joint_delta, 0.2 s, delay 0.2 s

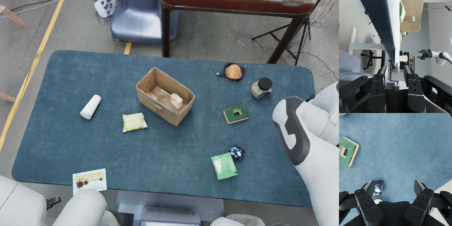R joints -23 -15 -2 -143 -1 128 -30, 396 -434 240, 0 1 -100, -64 -77 -1, 70. L joints 67 55 24 -120 -38 76 55, 88 465 7, 49 -87 -7, 5 -5 100, 30. Camera 66 -10 1087, 40 3 -92, 10 -100 1

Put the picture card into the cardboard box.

R500500500500500500500501 L517518491519498483504501
